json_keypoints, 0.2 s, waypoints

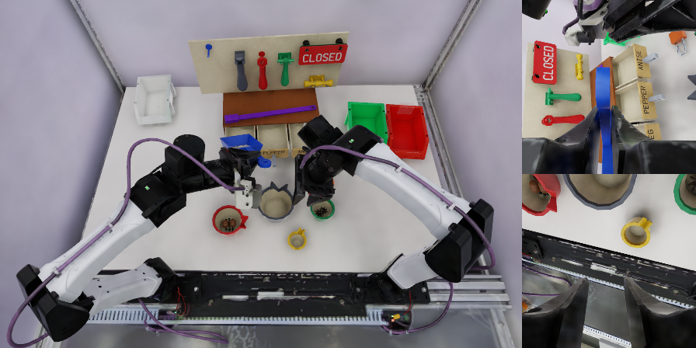R 184 -65 197, 10 34 -93, 2 -94 -34, 36. L 235 44 313, 37 -88 -30, -55 5 -83, 9. Camera -166 14 957, 49 3 -87, 1 -100 -3
{"right": {"points": [172.0, -105.8, 309.6, 183.8, -38.7, 207.0, 185.0, -91.4, 187.9]}, "left": {"points": [191.0, 150.1, 348.8, 227.3, 45.1, 301.1, 243.1, 43.7, 325.1]}}

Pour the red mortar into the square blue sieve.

{"right": {"points": [131.9, -92.7, 297.3, 149.5, -24.9, 196.0, 153.2, -77.7, 176.9]}, "left": {"points": [230.2, 146.2, 357.0, 258.4, 33.6, 325.1, 266.5, 32.3, 343.3]}}
